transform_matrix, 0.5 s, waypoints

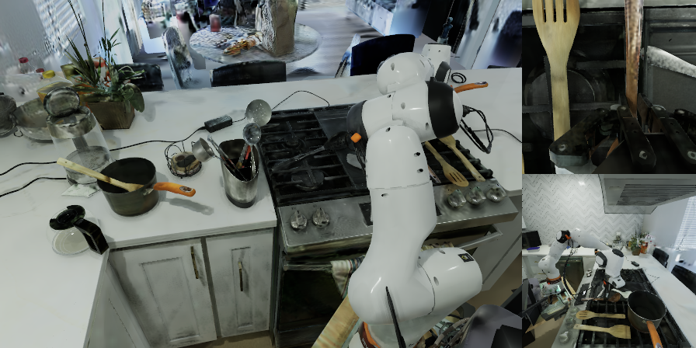R 195 -618 69, -15 15 -98, 69 72 0, 20. Camera 0 452 769, 49 -58 -65, -77 -64 0
matrix: -0.708 0.689 -0.154 0.195 0.673 0.725 0.146 -0.618 0.212 0.000 -0.977 0.069; gripper: 0.020

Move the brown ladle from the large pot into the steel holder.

matrix: -0.696 0.717 0.032 0.291 0.713 0.696 -0.089 -0.477 -0.086 -0.039 -0.996 0.197; gripper: 0.000
